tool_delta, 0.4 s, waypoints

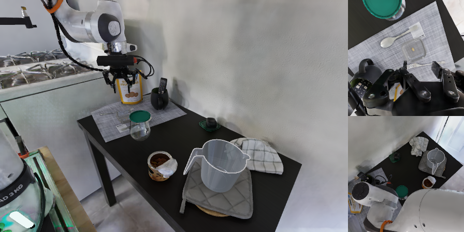R -230 342 731, 0 100 0, -99 0 -11, 60. Camera 507, 2 54 84, 100 -3 0

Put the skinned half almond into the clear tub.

done
